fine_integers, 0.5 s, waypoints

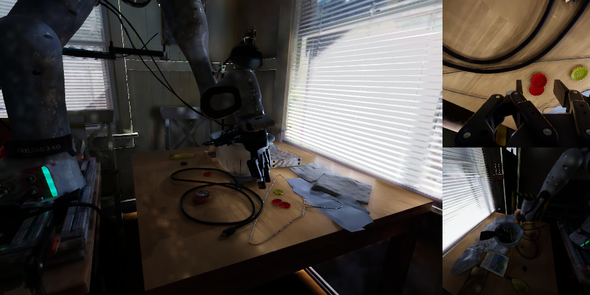R 559 -134 72, 16 -21 -96, 80 60 1, 49. Camera 154 -671 373, 41 87 -28, 90 -43 1
55929,-13359,7197,12939,25879,-1686,4889

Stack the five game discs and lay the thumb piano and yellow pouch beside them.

59065,-14929,2651,13542,25671,-1833,4831
